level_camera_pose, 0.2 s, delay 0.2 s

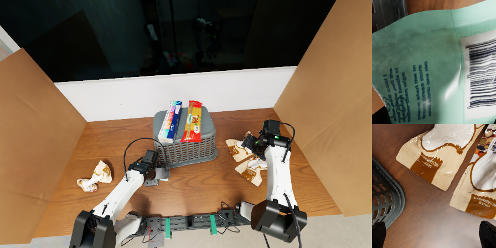R 321 658 366, 2 90 43, 79 25 -56, 78. L -200 797 273, -1 97 25, 14 25 -96, 60. Camera 894, -2 77 63, 100 3 0
R580664341502590543579525444078 L450699318499597525514525404060

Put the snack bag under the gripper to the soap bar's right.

R589676338494592538575529441077 L462702317498597523519522405019
